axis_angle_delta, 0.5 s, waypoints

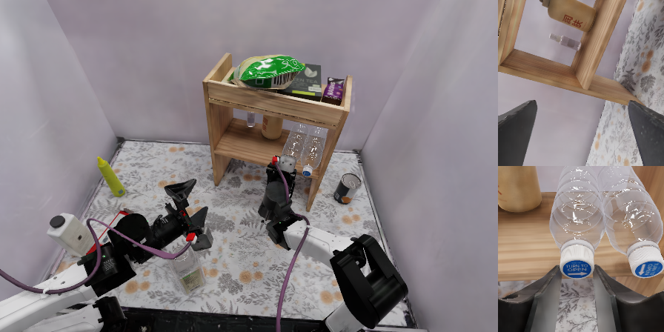R 428 -166 249, 95 -30 8, -31 -95 2, 29. L 256 74 312, 71 -70 -2, -31 -29 -91, 84. Camera -110 -50 866, 66 1 -75, 4 -100 3

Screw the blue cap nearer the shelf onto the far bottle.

right position: 0.6 0.5 -0.4; rotation: -0.34 0.11 0.94 1.4; gripper: 5.2
left position: 0.0 0.0 0.0; gripper: 8.5
